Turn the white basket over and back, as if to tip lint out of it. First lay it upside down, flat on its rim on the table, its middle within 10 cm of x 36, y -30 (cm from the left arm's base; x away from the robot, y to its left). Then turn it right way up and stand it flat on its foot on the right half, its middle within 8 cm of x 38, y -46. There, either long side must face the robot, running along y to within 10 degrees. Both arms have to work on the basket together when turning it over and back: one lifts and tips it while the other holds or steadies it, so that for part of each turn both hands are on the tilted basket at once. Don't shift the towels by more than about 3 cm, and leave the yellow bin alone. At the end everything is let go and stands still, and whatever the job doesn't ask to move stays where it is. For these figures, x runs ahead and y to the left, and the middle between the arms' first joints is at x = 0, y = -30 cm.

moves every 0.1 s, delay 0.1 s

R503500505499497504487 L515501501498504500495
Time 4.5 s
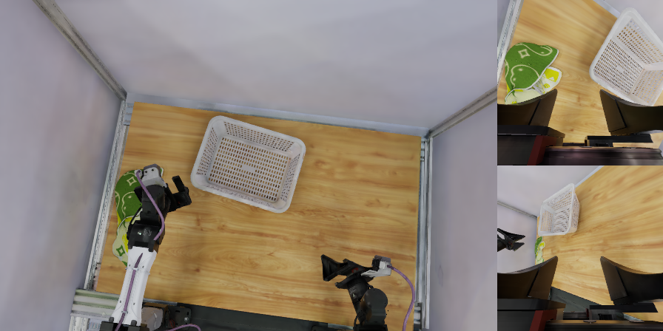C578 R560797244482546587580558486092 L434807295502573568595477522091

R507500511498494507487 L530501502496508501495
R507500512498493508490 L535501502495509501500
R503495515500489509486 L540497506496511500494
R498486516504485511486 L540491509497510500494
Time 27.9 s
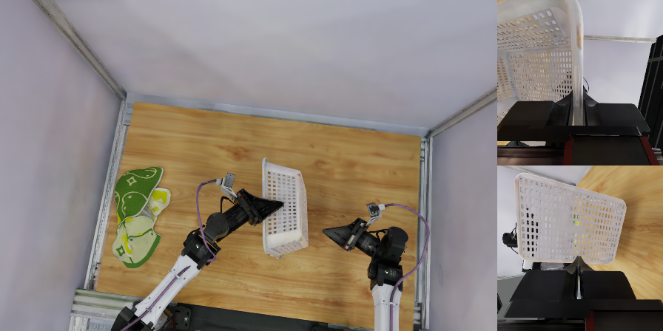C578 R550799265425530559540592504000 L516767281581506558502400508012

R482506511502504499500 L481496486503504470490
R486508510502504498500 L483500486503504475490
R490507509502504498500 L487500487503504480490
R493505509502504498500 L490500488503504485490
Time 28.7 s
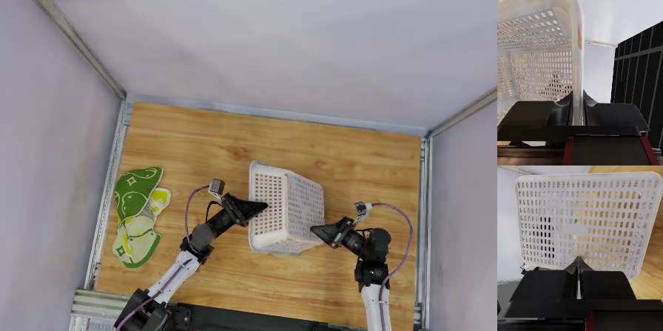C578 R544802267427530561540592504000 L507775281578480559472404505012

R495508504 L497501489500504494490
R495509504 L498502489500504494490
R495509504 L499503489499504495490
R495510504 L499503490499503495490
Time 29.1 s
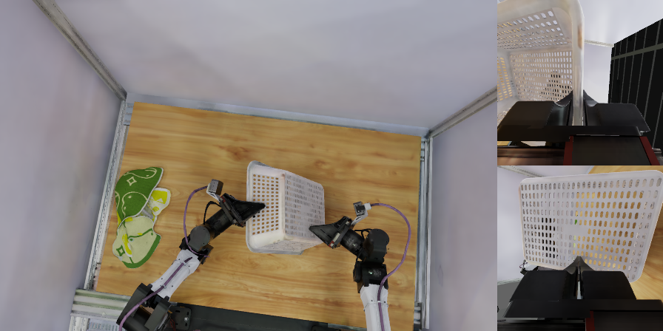C578 R543802267427529562540591505000 L506777281578477559468405504012

R496509504 L500501490499503496490
R497509503 L501499490499503497490
R497509503 L502498491498503498490
R497509503 L502498491498503498490
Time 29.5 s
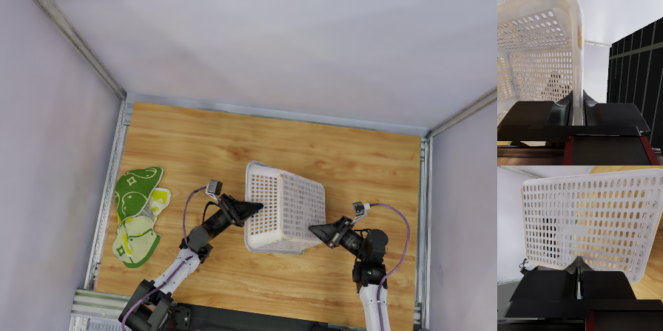C578 R543802267427529562540591505000 L505778281577475559466406504012

R497509503 L502497491498503498490
R497508503 L502498491498503498490
R497508502 L502497491498503499490
R498508501 L503497492498503499490
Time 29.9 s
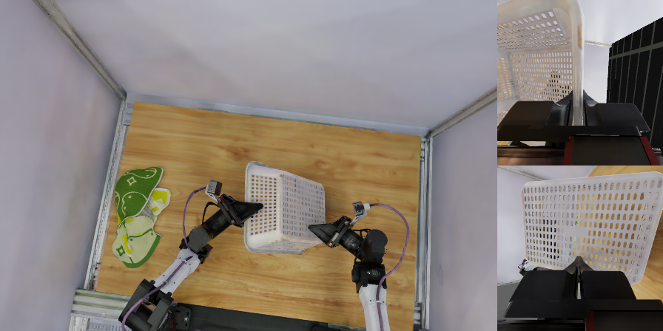C578 R542802268428528563541591506000 L505778281577475559466406504012

R498508500 L503496493498503499490
R498507499 L503497493498503499490
R498507498497499500500 L503497493498503499490
R499507498497499500500 L503497493498503499490
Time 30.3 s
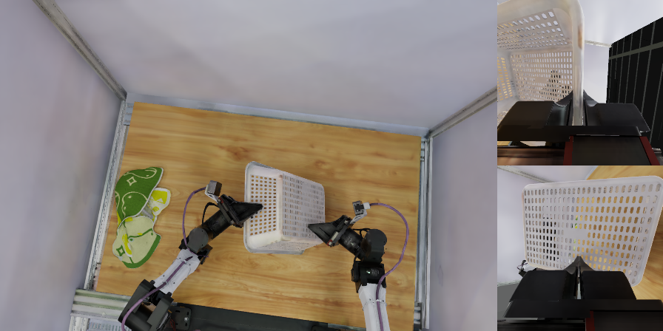C578 R542802269428528563541591506000 L504778281577475559466406504012

R499507498497499500500 L503497494498503499490
R499506497497499500500 L504498495498503499490
R499505497 L503499496499503499490
R499505497 L503499497
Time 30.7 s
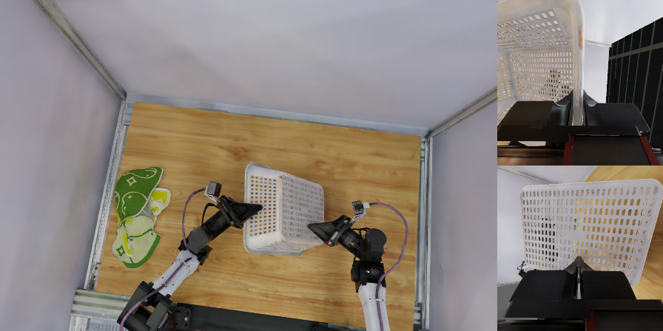C578 R542803269428528563541591506000 L504778280577475559466406504012

R499505497 L503499497
R499505497 L503499497
R499505497 L503499497
R499505497 L503499497
R499505497 L503499497
R499505497 L502499498
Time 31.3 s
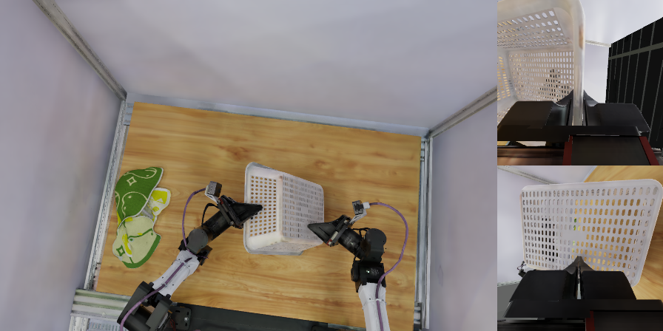C578 R542803269428528563541591506000 L504777280577475559466406505012

R499505497 L502499498
R499505497 L502499498
R499505497 L502499498
R499505497 L502499498
R499504497 L502500498
